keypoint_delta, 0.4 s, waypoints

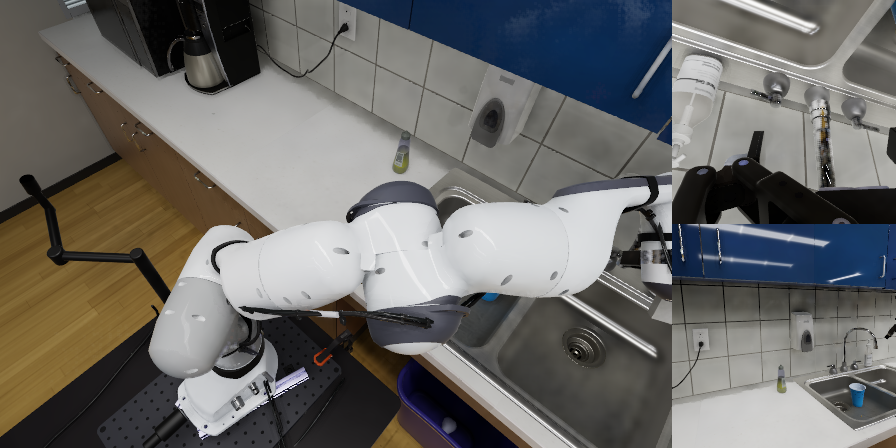R 623 672 413, 22 84 50, -94 4 35, 87. Camera 1137, 0 79 62, 100 0 0

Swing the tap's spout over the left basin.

R501503517492500513490490508
